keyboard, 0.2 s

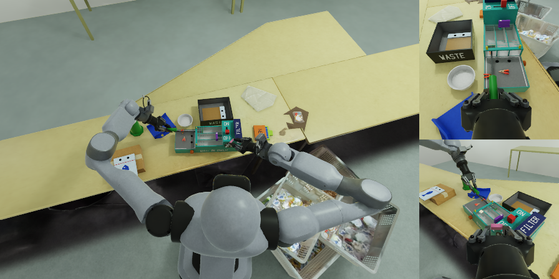R 118 1050 537, -62 58 52, 65 1 76, 30. L -234 1158 669, 61 79 2, 3 0 -100, 20. Camera 1249, 0 89 46, 100 0 0

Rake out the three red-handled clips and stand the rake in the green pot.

R> x30 L> a31 s2 j1 x20
